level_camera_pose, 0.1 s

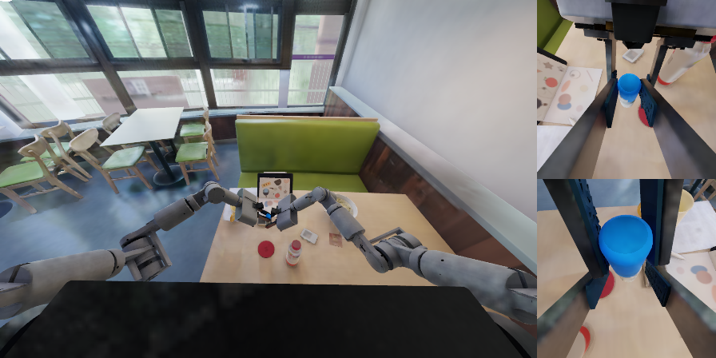R 8 698 424, -63 77 6, 11 1 99, 46. L 4 652 424, 70 71 7, 8 1 -100, 25. Base. Camera 843, 1 68 73, 100 -1 0
R502674356437577506511501599046 L501663356570571507508501400025 B500500500

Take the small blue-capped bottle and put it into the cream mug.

R502674356437577506511501599054 L501663356570571507508501400014
